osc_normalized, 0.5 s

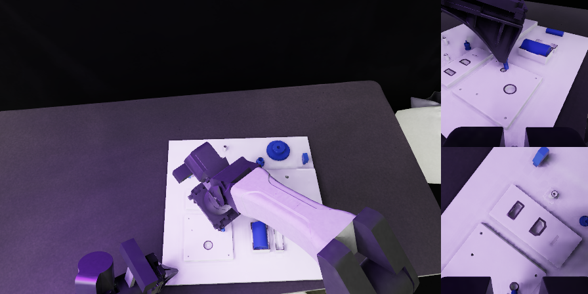R 330 -28 50, 27 18 -95, 55 -83 0, 9. L 244 89 17, 45 -80 -39, -87 -49 0, 0. Camera 14 7 814, 57 -6 -82, -11 -99 0

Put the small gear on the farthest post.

[0.000, 0.000, 0.000, 0.000, 0.000, 0.000, 1.00, 0.000, -0.004, -0.002, 0.000, 0.000, 0.000, 1.00]
